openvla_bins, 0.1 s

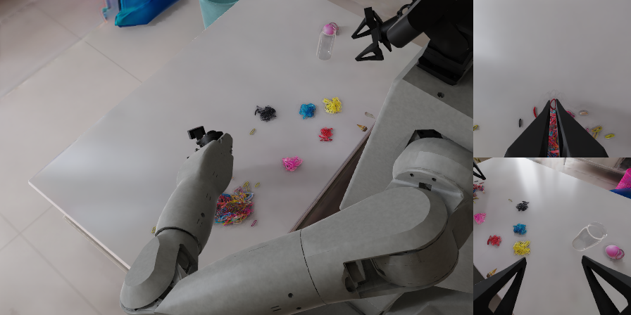R 373 -342 1453, -75 34 57, 1 -85 52, 89. L -90 39 1342, -18 30 94, 89 -34 28, 9. Camera 1209, 0 -52 -85

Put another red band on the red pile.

128 128 128 128 128 128 254 131 125 125 128 128 129 16
